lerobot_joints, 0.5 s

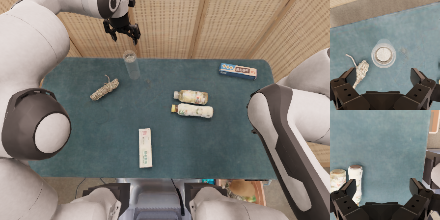R joints -6 -40 -10 -152 -7 111 33, 315 -353 313, -2 1 -100, -100 -1 2, 85. L joints 6 29 -21 -81 11 108 -47, 687 132 285, 0 0 -100, -23 -97 0, 85. Camera 139 -32 877, 35 -2 -94, -1 -100 2
{"right_j1.pos": -6.2, "right_j2.pos": -40.1, "right_j3.pos": -10.5, "right_j4.pos": -151.7, "right_j5.pos": -6.7, "right_j6.pos": 110.6, "right_j7.pos": 32.8, "right_grip.pos": 100, "left_j1.pos": 6.2, "left_j2.pos": 29.1, "left_j3.pos": -20.8, "left_j4.pos": -81.2, "left_j5.pos": 10.5, "left_j6.pos": 108.2, "left_j7.pos": -46.9, "left_grip.pos": 100}

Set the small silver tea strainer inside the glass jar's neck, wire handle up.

{"done": true}
